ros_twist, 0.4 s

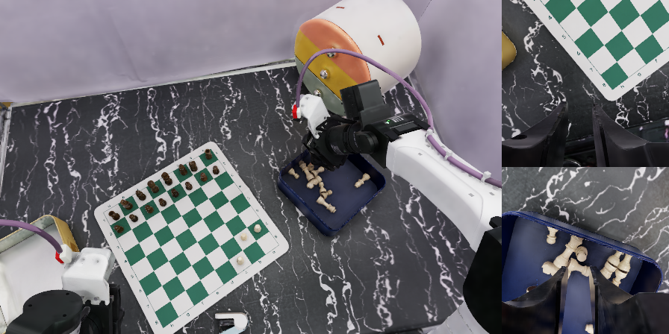R 433 -199 86, 39 45 -80, 77 -64 2, 22. L 183 230 154, 56 -14 -82, -25 -97 0, 24. Camera 144 2 754, 39 -7 -92, -18 -98 0

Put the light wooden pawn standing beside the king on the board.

right_twist: {linear: {x: -0.010, y: 0.000, z: -0.018}, angular: {x: -0.01, y: 0.04, z: -0.01}}
right_gripper: {position: 0.023}
left_twist: {linear: {x: 0.000, y: 0.000, z: 0.000}, angular: {x: 0.00, y: 0.00, z: 0.00}}
left_gripper: {position: 0.026}
